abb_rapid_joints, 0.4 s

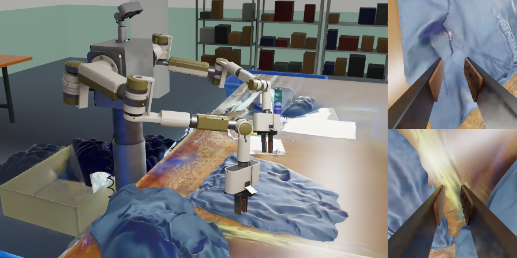R joints -11 67 -53 -100 -83 -121, 651 -385 98, 1 -8 -100, -47 -88 6, 23. L joints 11 71 -64 -94 60 -7, 648 134 122, 15 -39 -91, -59 -77 24, 30. Camera 940 -1679 883, -32 88 -34, 94 34 0
T_ROB_R: MoveAbsJ [-10.5,66.9,-53.1,-99.8,-82.7,-121.4], vmax, fine, tool0;
T_ROB_R: g_MoveTo 23.1;
T_ROB_L: MoveAbsJ [10.5,71.1,-63.9,-94.0,60.2,-6.7], vmax, fine, tool0;
T_ROB_L: g_MoveTo 30.0;

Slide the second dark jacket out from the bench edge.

T_ROB_R: MoveAbsJ [-14.1,74.2,-43.6,-113.6,-94.1,-105.3], vmax, fine, tool0;
T_ROB_R: g_MoveTo 21.4;
T_ROB_L: MoveAbsJ [10.3,71.5,-78.8,-88.5,60.4,-21.3], vmax, fine, tool0;
T_ROB_L: g_MoveTo 39.0;
